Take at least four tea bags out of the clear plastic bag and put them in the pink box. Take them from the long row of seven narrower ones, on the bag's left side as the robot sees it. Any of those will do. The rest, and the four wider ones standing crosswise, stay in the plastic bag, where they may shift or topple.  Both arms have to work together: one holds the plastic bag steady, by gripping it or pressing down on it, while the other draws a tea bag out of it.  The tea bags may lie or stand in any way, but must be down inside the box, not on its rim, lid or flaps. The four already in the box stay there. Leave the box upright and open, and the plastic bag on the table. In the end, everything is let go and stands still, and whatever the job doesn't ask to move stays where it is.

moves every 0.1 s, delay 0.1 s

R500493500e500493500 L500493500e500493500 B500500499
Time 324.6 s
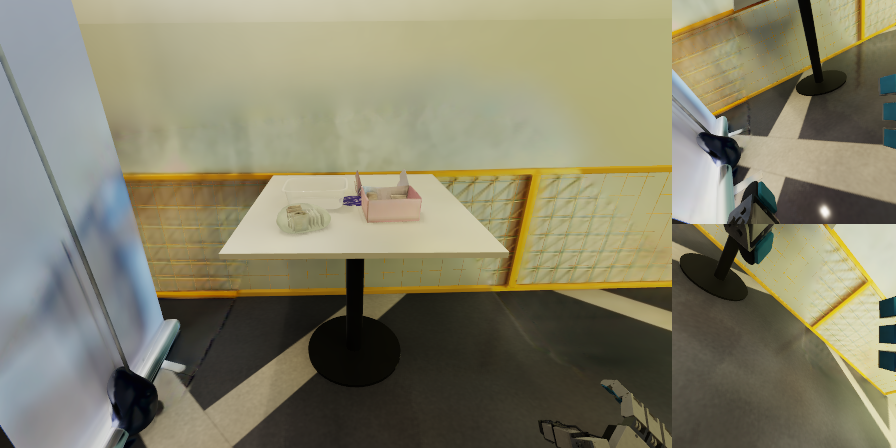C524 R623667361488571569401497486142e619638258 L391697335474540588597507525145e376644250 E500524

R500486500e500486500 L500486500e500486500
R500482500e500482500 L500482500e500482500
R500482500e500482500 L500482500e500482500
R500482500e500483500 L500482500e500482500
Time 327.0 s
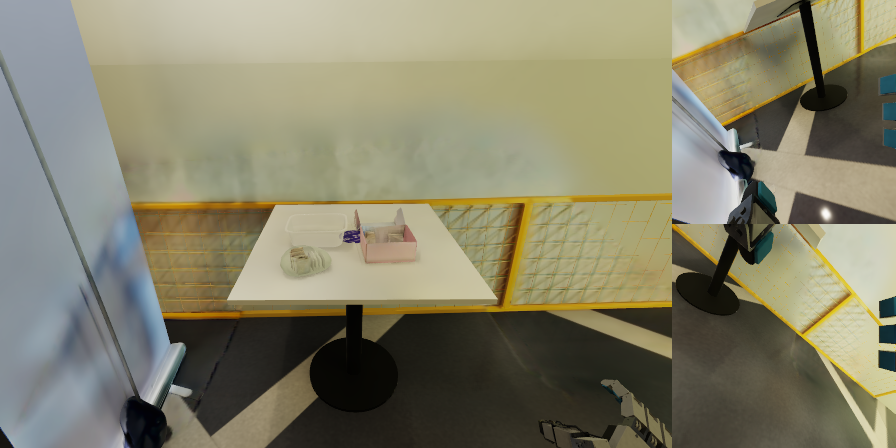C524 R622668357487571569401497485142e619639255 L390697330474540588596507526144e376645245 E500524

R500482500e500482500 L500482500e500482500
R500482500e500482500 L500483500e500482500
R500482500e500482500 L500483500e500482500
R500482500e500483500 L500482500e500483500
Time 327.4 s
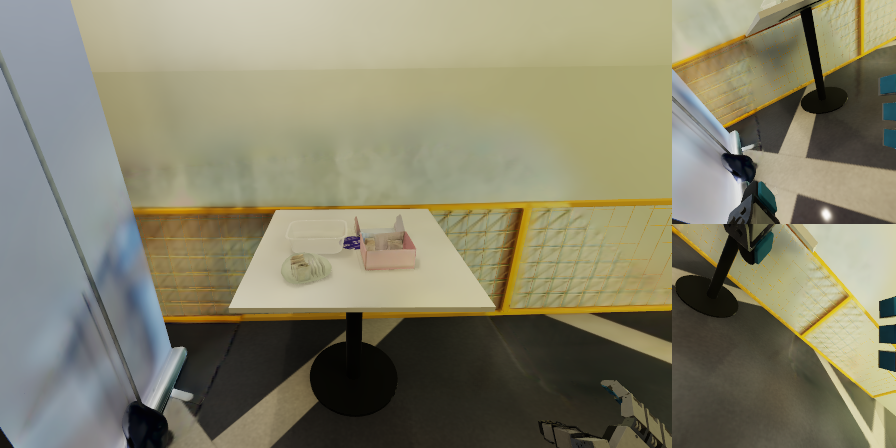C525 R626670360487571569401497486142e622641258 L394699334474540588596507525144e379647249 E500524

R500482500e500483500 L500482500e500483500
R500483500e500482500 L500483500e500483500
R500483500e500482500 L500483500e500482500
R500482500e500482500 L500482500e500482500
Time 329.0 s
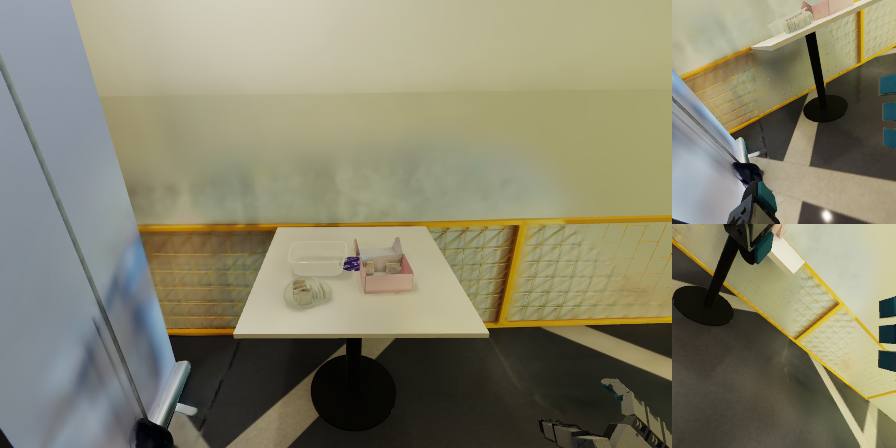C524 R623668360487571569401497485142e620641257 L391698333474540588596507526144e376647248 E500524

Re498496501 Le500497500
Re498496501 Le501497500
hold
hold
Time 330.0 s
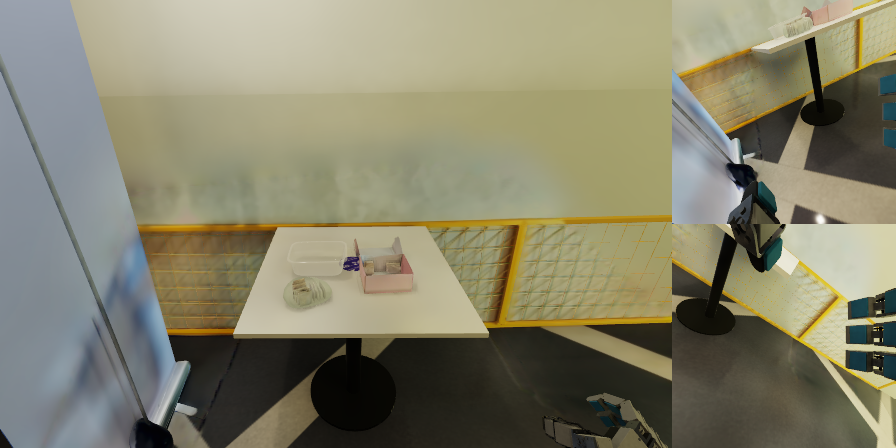C524 R621667359483568571401486491097e617641257 L395697332475541588596503526144e378647247 E500524

R483493493506511524505 L530492490498499490500
R481492492507513526500 L532491490498498490500
R480492492507515528500 L535490489498497489500
R479491492509517530500 L537490487497498487500
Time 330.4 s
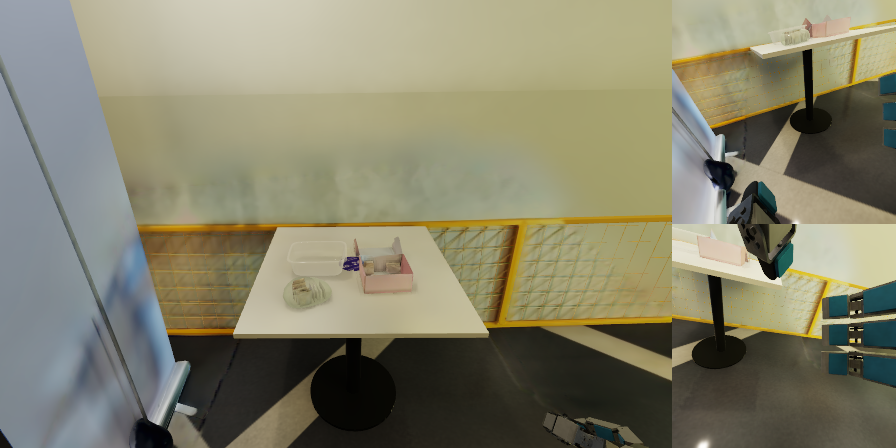C524 R613664355474551582416447507049e604640259 L410693327480548585595487530144e388648242 E500524

R477491491510519531500 L539489487495498486500
R476491491510520532500e469487515 L541489487495497486500
R475490491510522532500e485483528 L543488486494497486500
R474488491510524532500 L544488485493498486500
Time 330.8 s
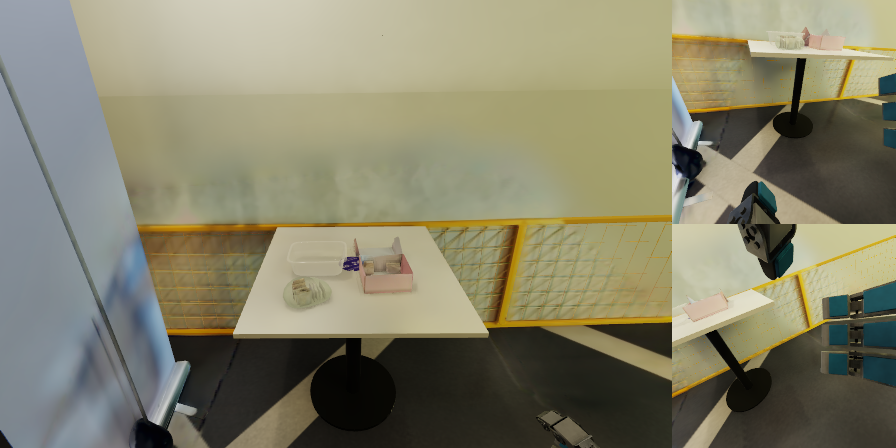C524 R604660351485525596456412516049e591636265 L427688321487558581589470535144e399647238 E500524

R474485493510525532500 L545487486492498485500
R474486492509526533500 L546487485490497485500e518494486
R473486492507527533500 L547487485489498486500e514494484
R473487491505528533500 L547487484489499486500
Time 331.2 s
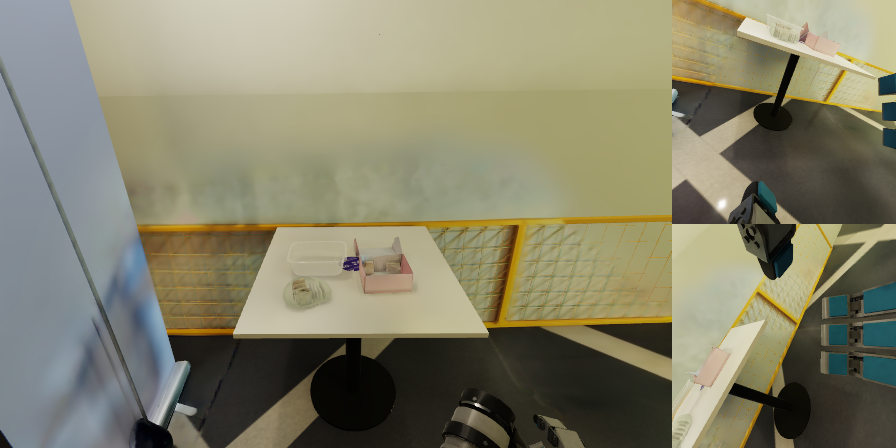C524 R594656346514510598504401510049e589628278 L444683315497569573580458543144e408645234 E500524

R474486492503529533500 L547486485488499486500
R474487491501529534500 L547486485487499486500e516491489
R475487491498527533500 L547486485487499487500e510493488
R475488491495526533500 L546488484486501488500
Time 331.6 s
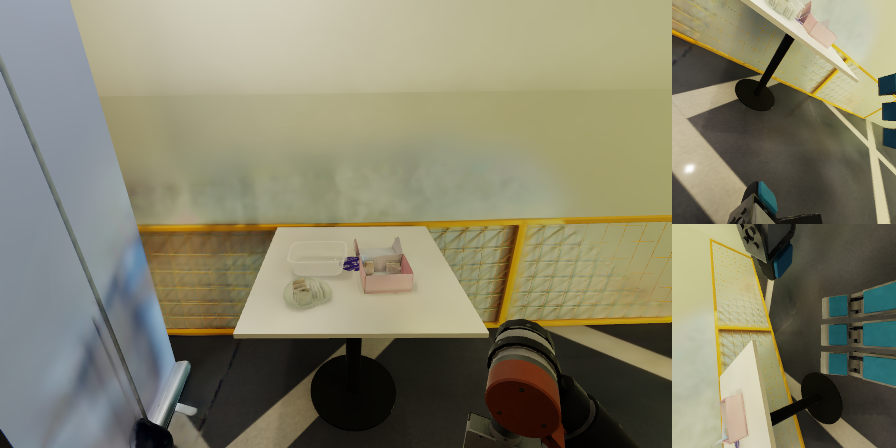C524 R581650341554527580558420488049e591620288 L468677308514582556568451555144e418640229 E500524

R476488491493525532500 L545487486485501489500
R476489491491523532500 L544487486485501490500
R477489491489520531500e516506502 L543487486486502490500e500497494
R479490491488517530500e521509500 L541488486486503491500e496499496
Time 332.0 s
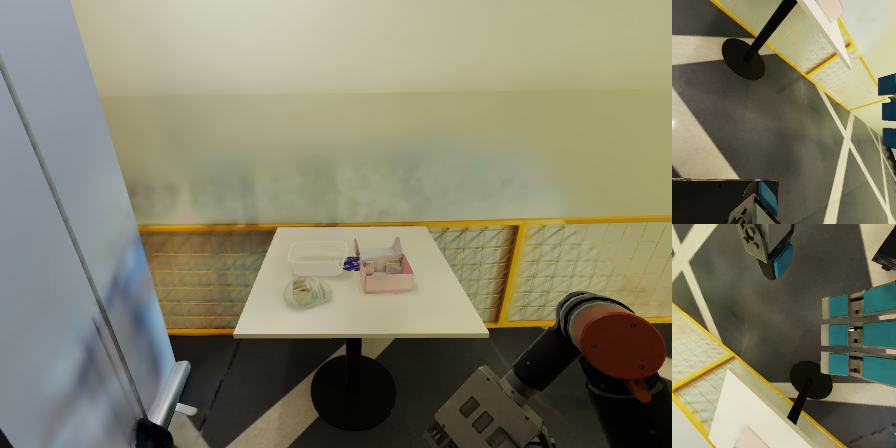C524 R571646337558559555581449470049e593620290 L485672302527589538561454564144e424636227 E500524

R482491492487514528500 L539489487486503493500
R481492491486511528500 L538489487487503494500
R482492492486508526500 L535489489488503494500
R484492492485506524500e519512492 L533490489489503495500
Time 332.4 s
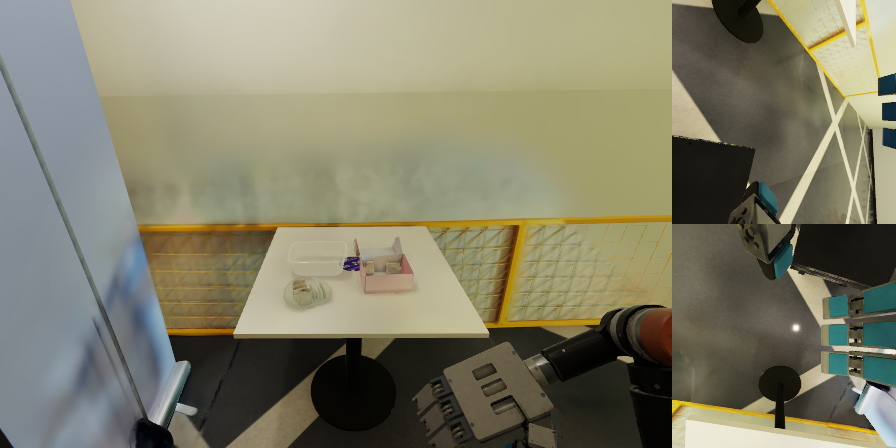C524 R561641332529592526589484457049e599625288 L504667295540591514559463572144e424635226 E500524

R485493493486503522500e523511492 L530491490489503496500
R489497493488501519500 L528491491490504496500
R489496494489501516500 L524492493492503497500
R490495495490500514500 L521493493493503498500
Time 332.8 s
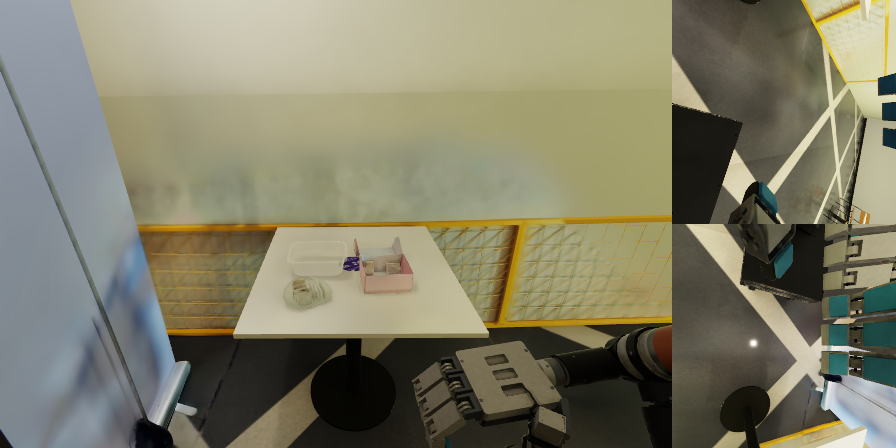C524 R554638329500600508589503454049e604629285 L516664291545589498560471574144e424635229 E500524

R494497497495499508500e510502498 L511496496496502499500
Re510501499 L502499499
R501502500
hold
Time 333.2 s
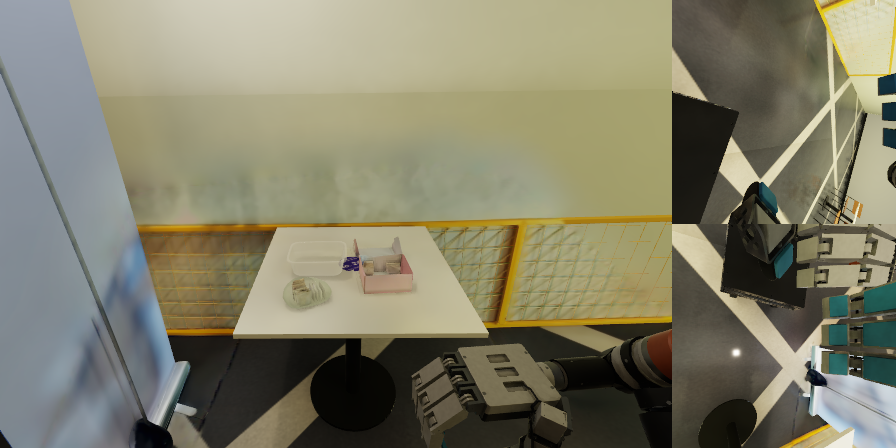C524 R552637328488599499588511454049e607630285 L521662289547588491562475575144e424636231 E500524

B505498503
B509496507
B514494510
B517492512
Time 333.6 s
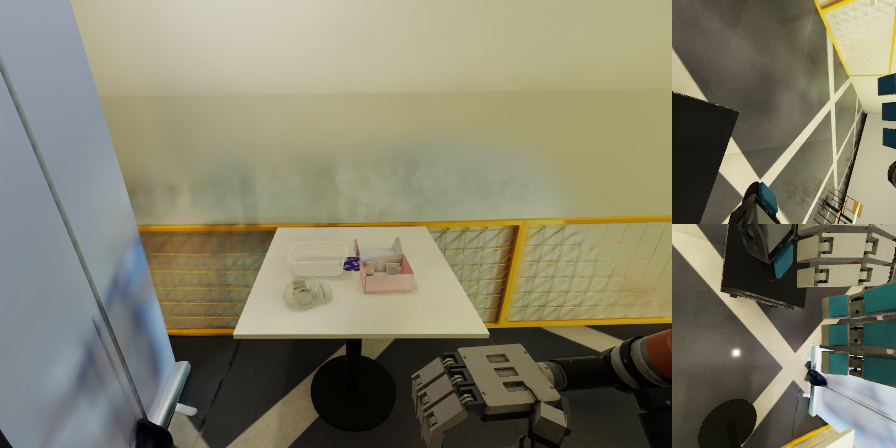C524 R552637329488599499588511454049e607630285 L521662290547588491562475575144e424636232 E500524

B518491513
B519491514
B519491514
B519491514
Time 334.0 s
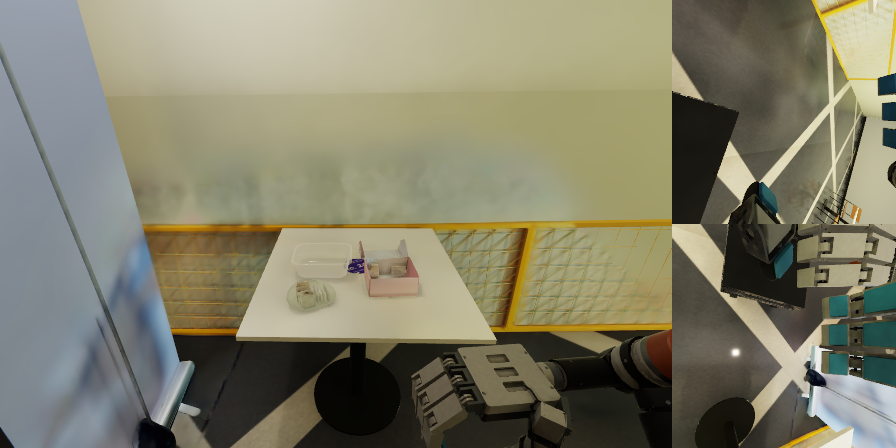C524 R552636330488599499589510455049e607628287 L522661291547588492561475575144e425634232 E500524

B519491515
B519491515
B519491515
B519491515
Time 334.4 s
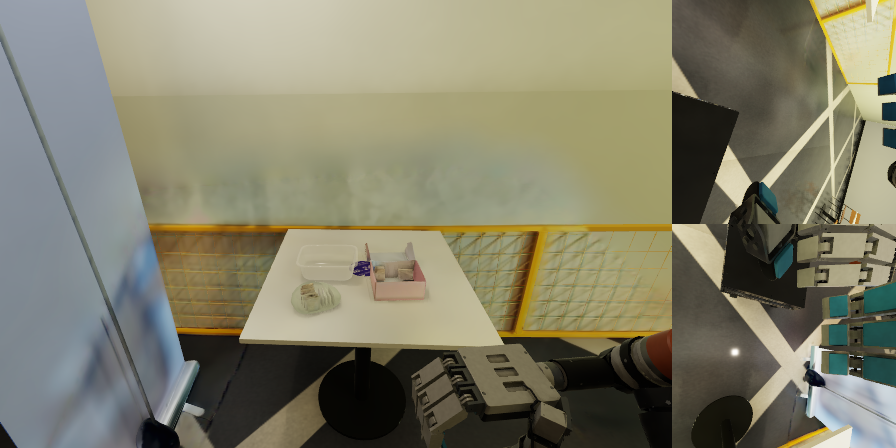C524 R556635328488599499589511455049e611627285 L526660289547588492561475575144e429633230 E500524

B519491514
B518491514
B518491514
B518491515
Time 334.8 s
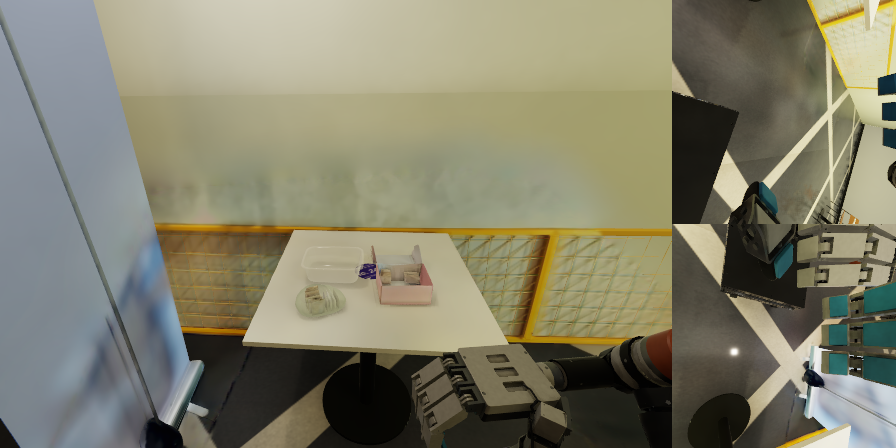C523 R552635331488599499589511455049e607627288 L522659292547588492561475575144e425633233 E500524

B519491515
B519491515
B519491515
B519491515
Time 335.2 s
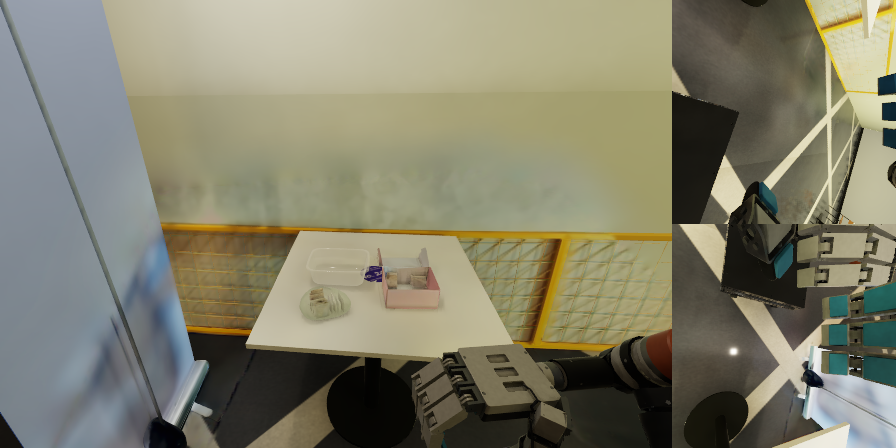C524 R553635329488599499588511454049e607627285 L522660290547588491562475575144e425633232 E500524

B519491515
B519491515
B519490514
B519490514
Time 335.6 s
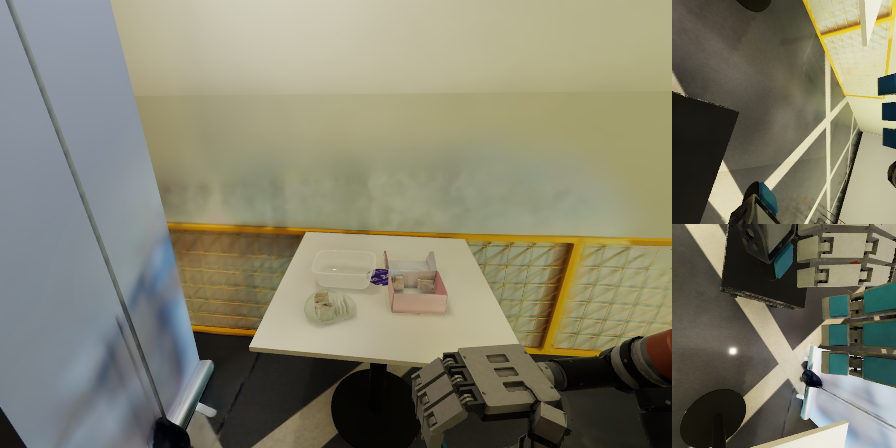C525 R551639329488599499588511453049e606631285 L520664291546588491562475574144e423637233 E500524

B518490514
B518491515
B518491515
B519491515
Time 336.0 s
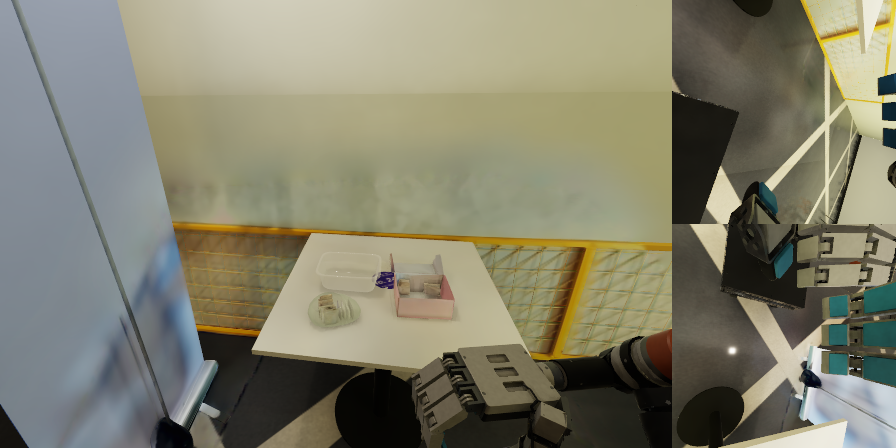C524 R551637330488599499588511454049e607630287 L521662291547588491561475575144e424635232 E500524

B519491515
B519491515
B519491515
B519491514
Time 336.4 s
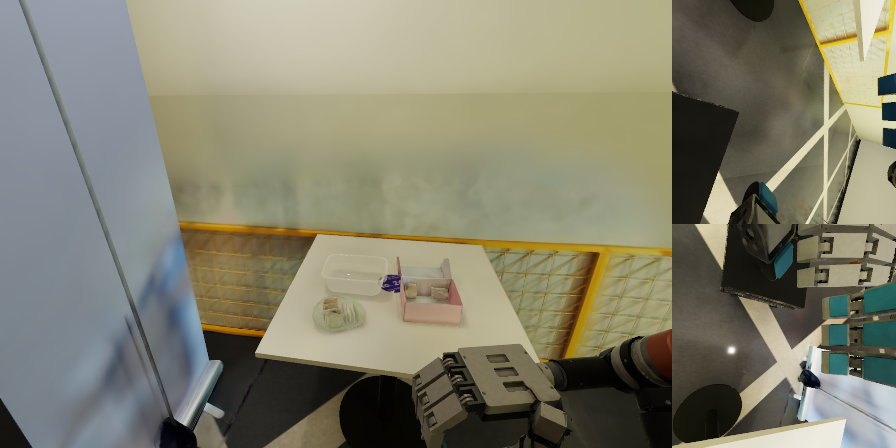C524 R552638331488599499588511454049e608630288 L522662292547588491561475575144e425636233 E500524

B518491514
B518491514
B518491515
B519491515
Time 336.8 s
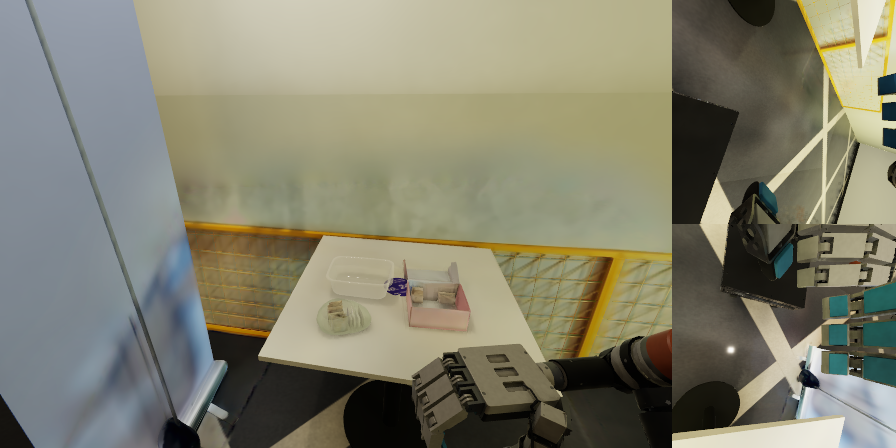C523 R550636334488599499588511453049e605629289 L519661295546588491562475574144e422635237 E500524

B519491515
B519490515
B519490515
B518490515
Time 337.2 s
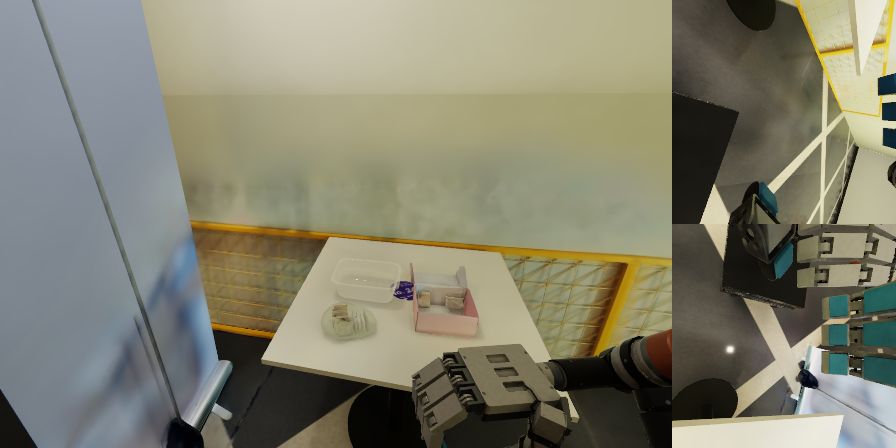C524 R552636330488599499589511455049e608628287 L523660291547588492560475576144e426634231 E500524

B518491514
B518491514
B519491514
B519491515
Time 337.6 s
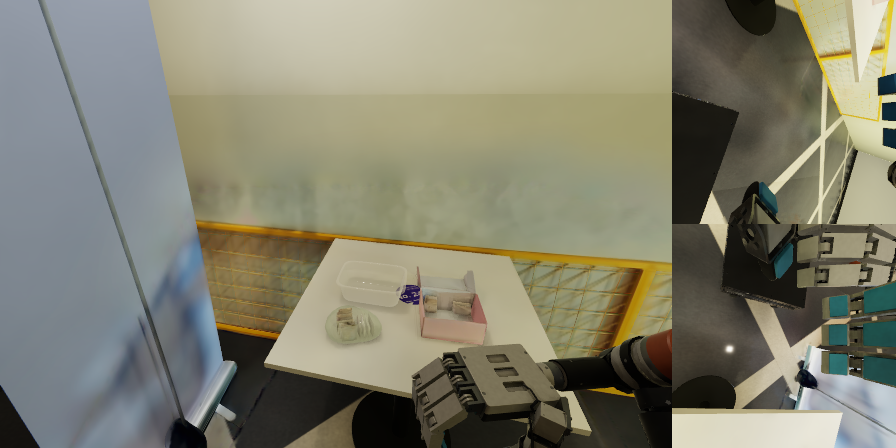C524 R551634329488599499588511453049e605626285 L520659290547588491562475574144e422632232 E500524

B519491515
B519491515
B518491515
B518491515
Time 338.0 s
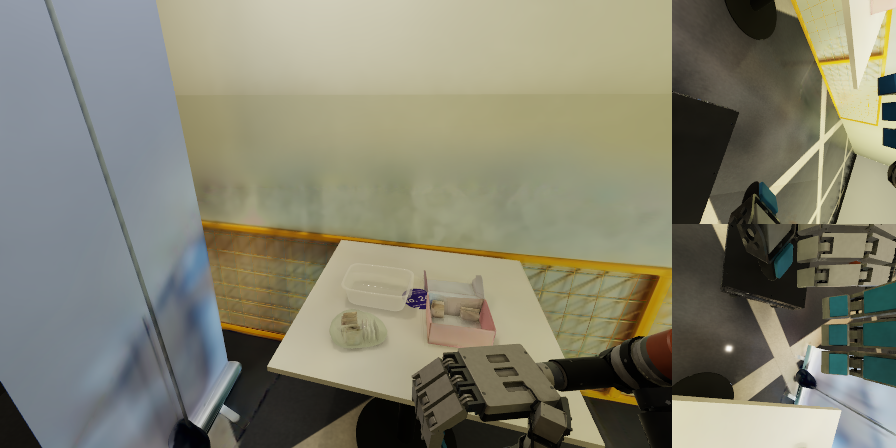C524 R549635331488599499588511454049e604628287 L519660292547588491562475574144e421634235 E500524

B518490515
B518490514
B519490514
B519491514
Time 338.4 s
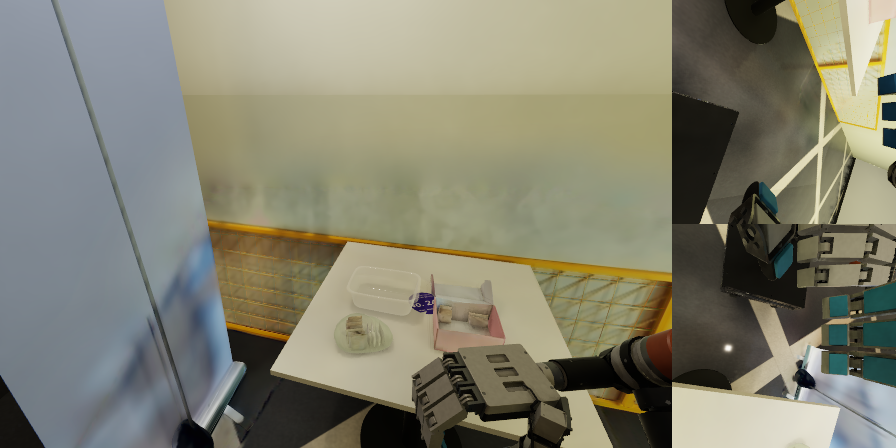C525 R554635332488599499588511454049e608627289 L523659293547588491561475575144e426633235 E500524

B519491514
B519491515
B518491515
B518491515
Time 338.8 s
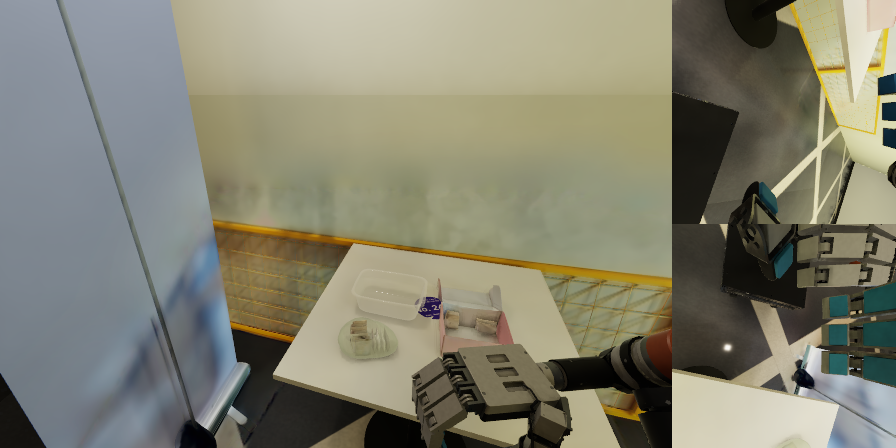C524 R553637330488599499588511454049e608629287 L523662291547588491561475575144e426635233 E500524

B518491515
B518491514
B518490514
B519490515
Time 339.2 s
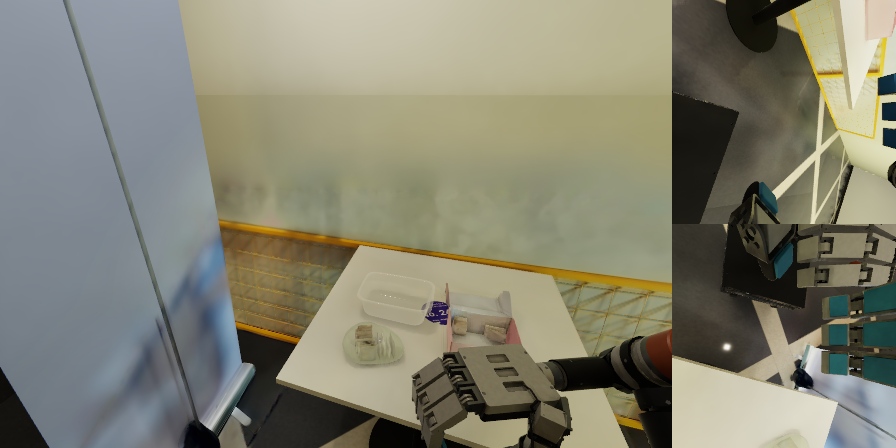C524 R547636329488599499588511455049e602628286 L517660290547588492561475575144e420634231 E500524

B519490515
B519491515
B519491515
B518491515
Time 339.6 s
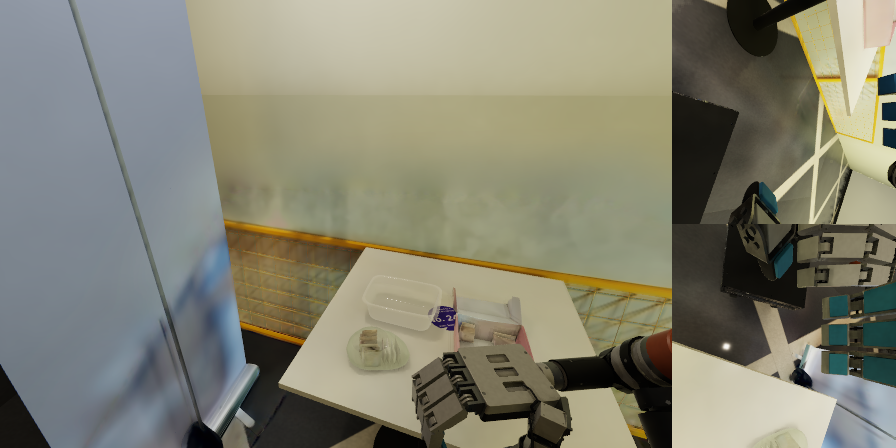C524 R549636332488599499589511455049e604628289 L519661292547588492561475575144e422634233 E500524

B518491514
B518491514
B518491514
B518490515
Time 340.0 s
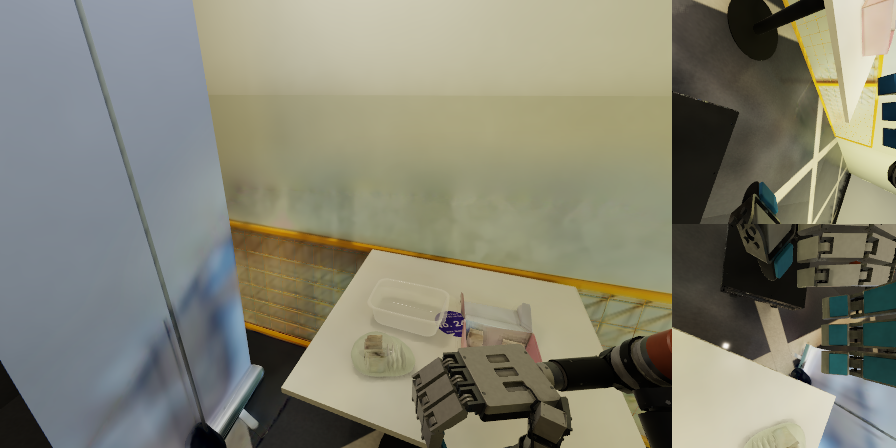C524 R556638333488599499588511453049e611630290 L526662295546588491562475574144e428636237 E500524

B518490515
B518490515
B518491515
B518491514
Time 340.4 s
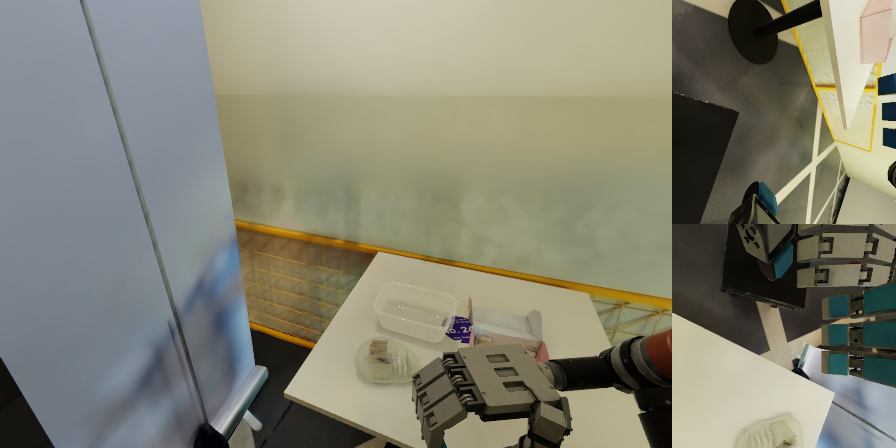C524 R554636332488599499588511454049e609628288 L524661293547588491561475575144e426634234 E500524

B519491515
B519491515
B519491515
B519491515
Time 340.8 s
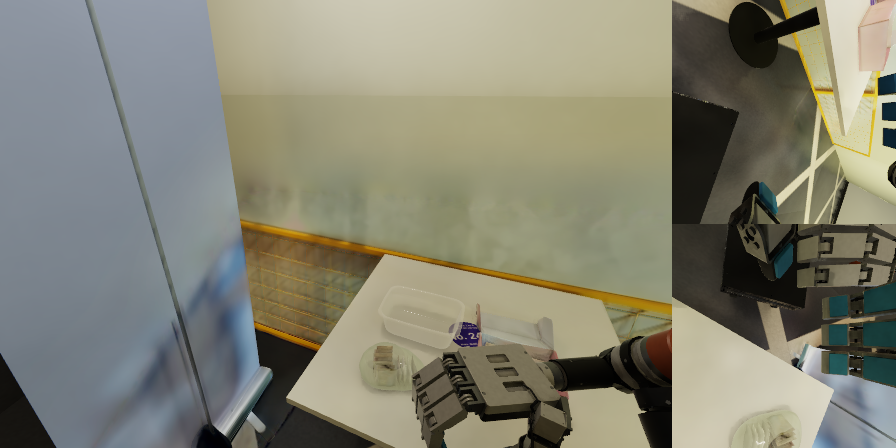C524 R548637332488599499589511456049e604629289 L519662293547588492560475576144e423635232 E500524

B519491515
B518491514
B518492514
B519492514
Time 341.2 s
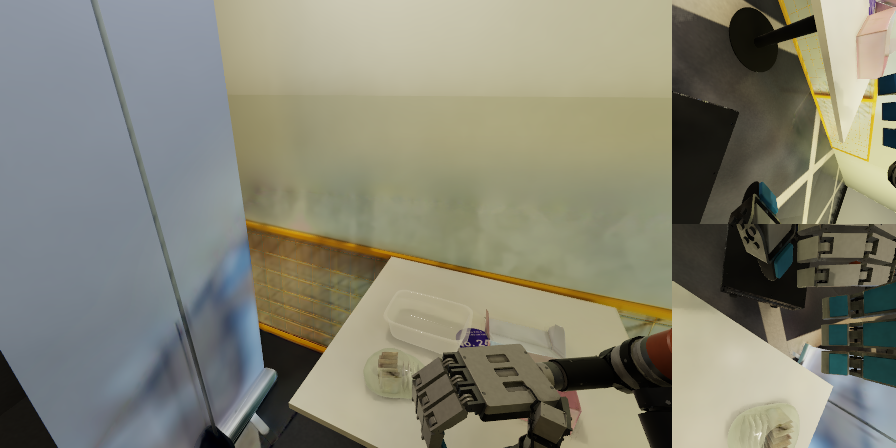C524 R550635331488599499588511453049e604628287 L519660292547588491562475574144e422634234 E500524

B519492515
B519492515
B519492515
B519492515
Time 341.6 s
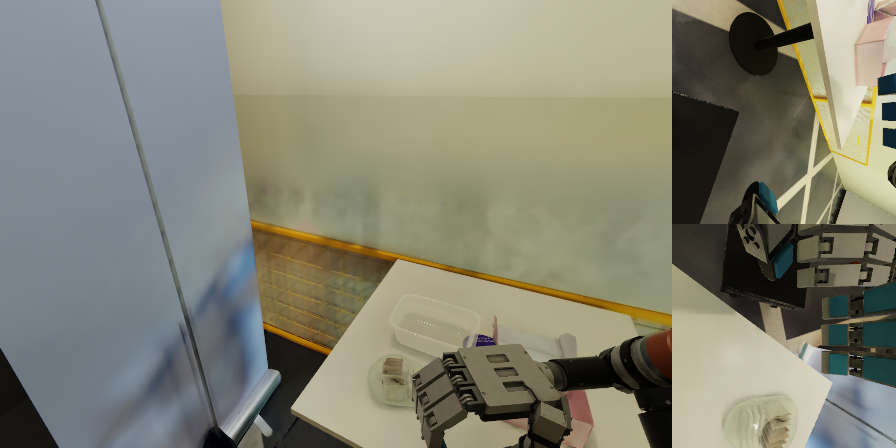C524 R552636331488599499589511455049e607628288 L522660292547588492561475575144e425634233 E500524

B519493515
B519493515
B519493514
B519493514
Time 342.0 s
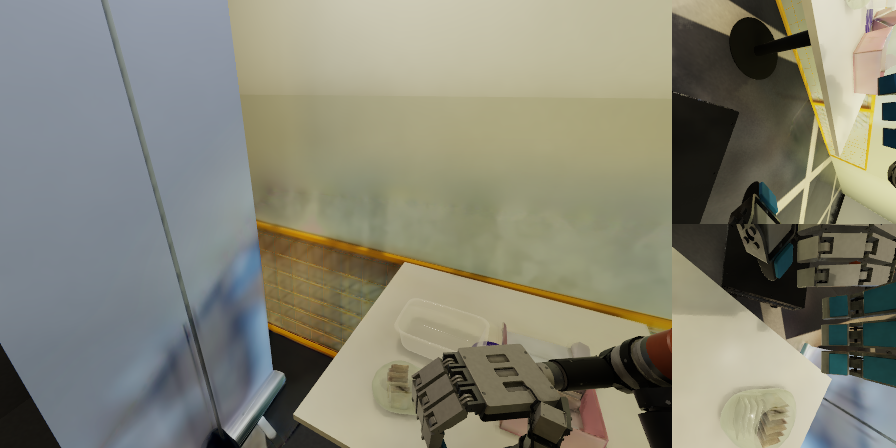C524 R552636329488599499588511454049e607628285 L522661290547588491562475574144e424634232 E500524

B519492514
B520492515
B520492515
B520492515
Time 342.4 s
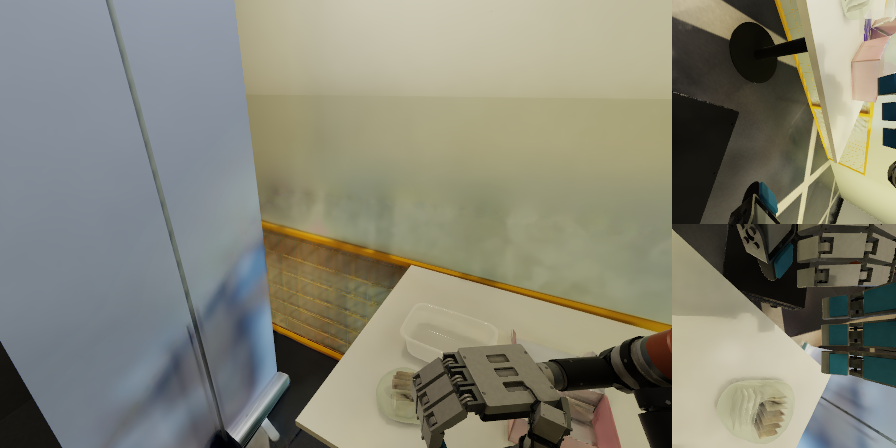C524 R555636335488599499588511454049e610628291 L524661296547588491561475575144e427634237 E500524

B519493515
B519493515
B519493515
B519492514
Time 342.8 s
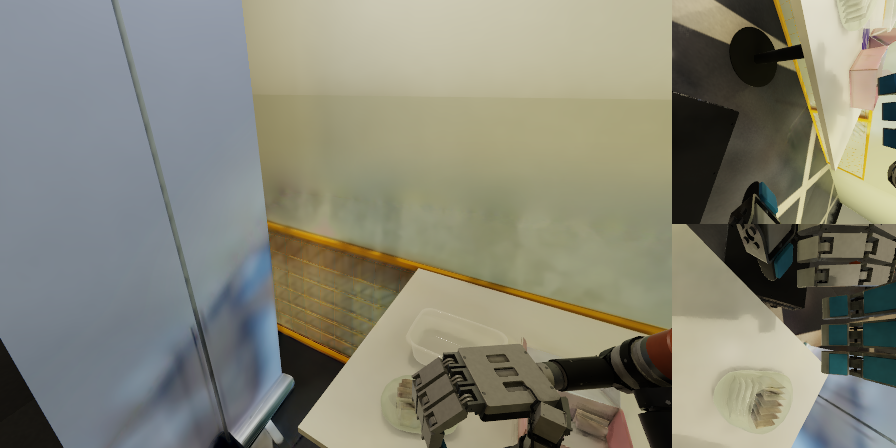C524 R553633331488599499588511454049e608626287 L523658292547588491562475575144e426632234 E500524

B519492514
B519492514
B519492514
B520493515
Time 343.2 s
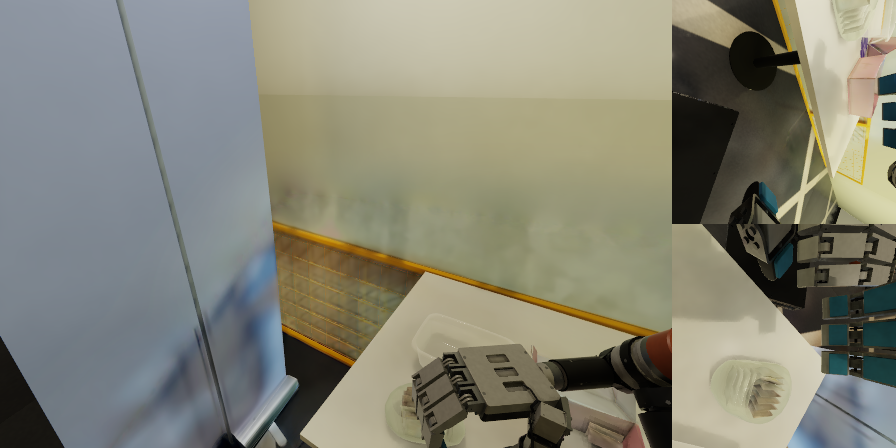C524 R552636329488599499588511454049e607628285 L522661290547588491562475575144e424634232 E500524

B520493515
B520493515
B520492515
B519492515
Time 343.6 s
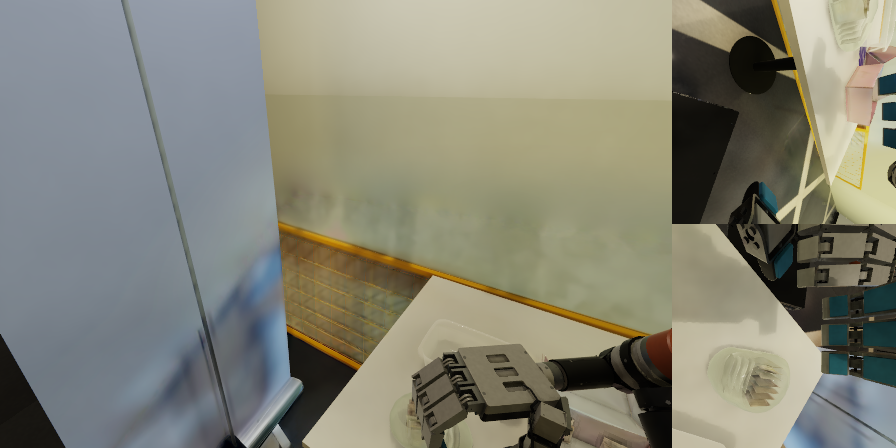C524 R551637331488599499589511455049e606629288 L521662292547588492561475575144e424635232 E500524

B519492515
B519492514
B519492514
B519492514
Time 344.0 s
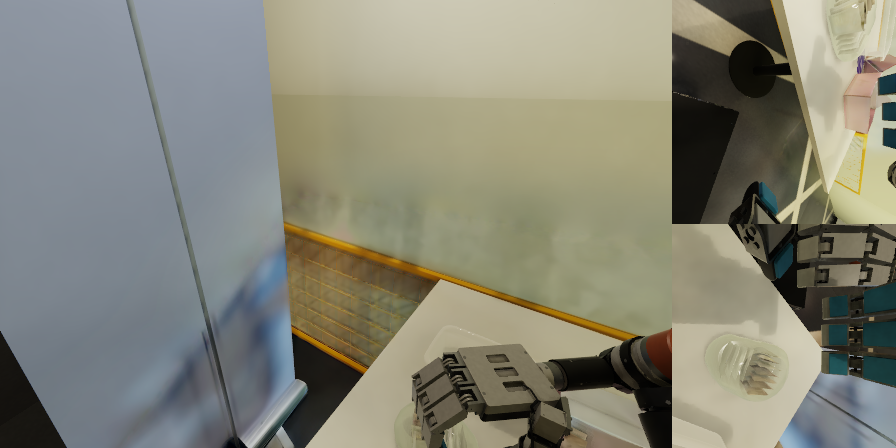C524 R551635331488599499588511455049e606627288 L521660292547588492561475575144e424633233 E500524

B519493515
B519493515
B519493515
B520492515
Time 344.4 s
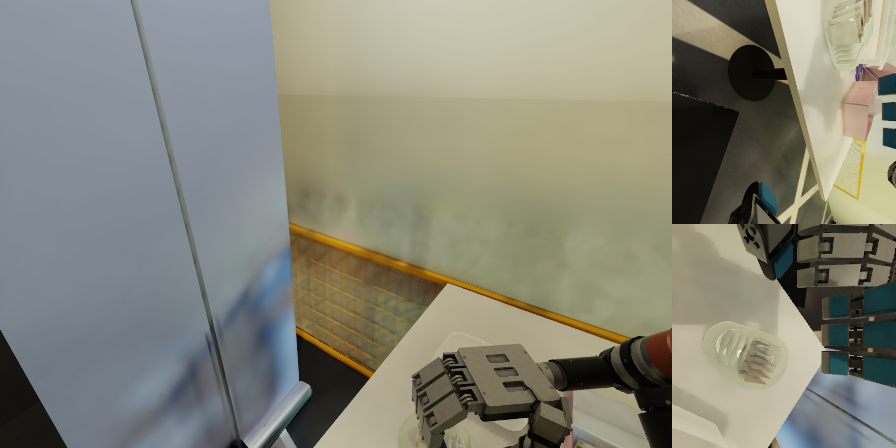C525 R551635330488599499588511454049e606627286 L521660290547588491561475575144e424633232 E500524

B520492514
B520492514
B520492514
B519492515
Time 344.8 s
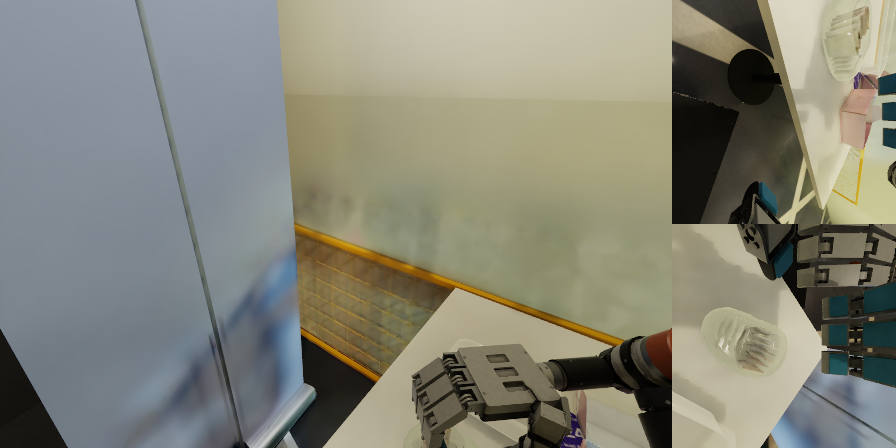C524 R555641329488599499588511453049e609633285 L524666291546588491562475574144e426639233 E500524

B519492515
B519492515
B519492515
B519492515
